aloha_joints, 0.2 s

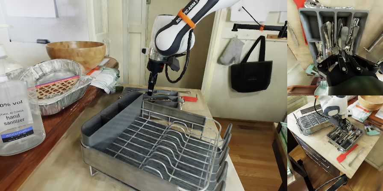R joints -11 32 -1 -108 5 148 -32, 654 -134 97, 13 1 -99, -27 96 -2, 12. Camera 381 608 451, 35 -84 -43, -92 -40 3
[-0.195, 0.559, -0.018, -1.889, 0.089, 2.589, -0.558, 0.15]

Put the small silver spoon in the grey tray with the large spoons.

[-0.200, 0.628, -0.003, -1.829, 0.112, 2.577, -0.551, 0.00]
